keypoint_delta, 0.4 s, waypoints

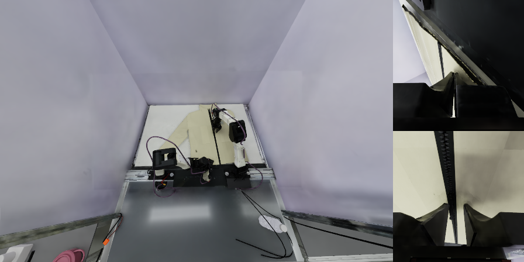R 172 926 549, -9 100 2, 99 9 8, 26. L 126 933 249, 79 60 7, -59 79 -12, 0. Camera 959, -1 86 51, 100 1 0

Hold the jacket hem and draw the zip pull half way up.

R499501495494499490503501492 L498502500494506498495507498
